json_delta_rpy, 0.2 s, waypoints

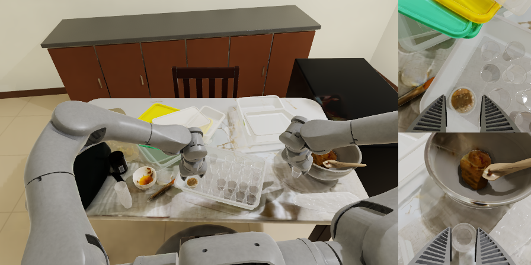R 485 -392 115, 28 -34 -90, -76 -65 0, 41. L 532 32 65, 34 3 -94, 9 -100 1, 61. Camera -112 41 914, 73 -5 -68, -9 -100 -3

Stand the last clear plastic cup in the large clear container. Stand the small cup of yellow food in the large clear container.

{"left": {"position": {"x": 2.8, "y": 12.0, "z": 33.0}, "rotation": {"roll": 0.0, "pitch": -0.2, "yaw": 0.0}, "grip": 0.53}}
